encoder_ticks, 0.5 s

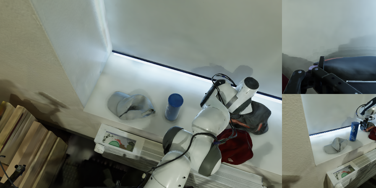R joints -32 63 -14 -62 16 125 74, 586 -517 33, 4 -3 -100, 84 -53 4, 88. Camera 49 4 1311, 45 -1 -89, 0 -100 1
1678,2765,1886,1347,2225,3476,2894,88

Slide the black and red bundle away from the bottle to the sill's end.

1641,2800,1886,1385,2229,3515,2857,87
